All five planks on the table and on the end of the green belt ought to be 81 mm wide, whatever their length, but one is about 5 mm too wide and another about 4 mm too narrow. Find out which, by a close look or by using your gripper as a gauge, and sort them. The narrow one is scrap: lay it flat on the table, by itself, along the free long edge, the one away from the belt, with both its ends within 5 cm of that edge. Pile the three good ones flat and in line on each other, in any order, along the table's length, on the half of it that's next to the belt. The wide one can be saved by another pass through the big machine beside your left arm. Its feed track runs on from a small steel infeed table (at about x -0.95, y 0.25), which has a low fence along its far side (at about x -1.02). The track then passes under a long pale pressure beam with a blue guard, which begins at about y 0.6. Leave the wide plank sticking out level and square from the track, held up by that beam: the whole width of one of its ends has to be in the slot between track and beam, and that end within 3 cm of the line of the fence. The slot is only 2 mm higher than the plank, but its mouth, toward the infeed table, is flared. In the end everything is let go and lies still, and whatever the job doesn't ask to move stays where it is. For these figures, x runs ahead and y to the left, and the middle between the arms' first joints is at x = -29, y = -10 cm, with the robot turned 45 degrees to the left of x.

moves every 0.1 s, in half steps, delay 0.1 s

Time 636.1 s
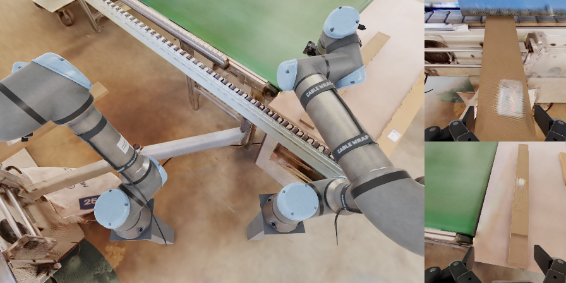C561 R605651421530583547584500446087 L290704369455575451426501568087

L545370511
L545382511
L543394511
L535418507
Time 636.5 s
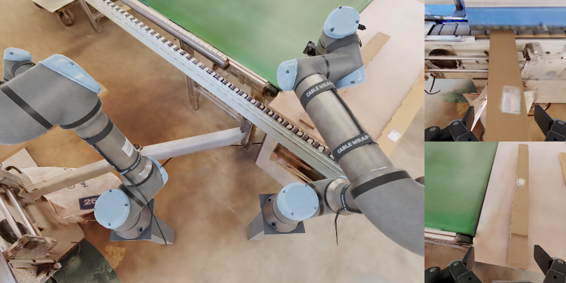C561 R605651421530583547584500446087 L294690371455575451426501568087

L527438506
L518460504
L510476502
L506488501
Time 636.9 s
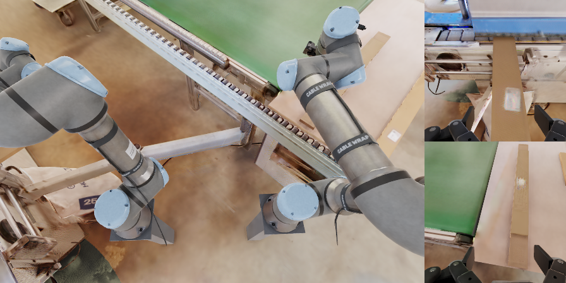C561 R605651421530583547584500446087 L298681371455575451426501568087

L502494500
hold
hold
hold
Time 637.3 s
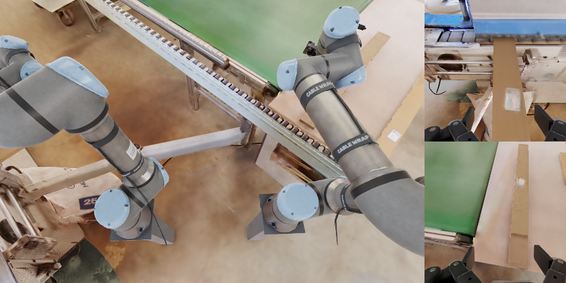C561 R605651421530583547584500446087 L298680371455575451426500568087

hold
hold
hold
hold
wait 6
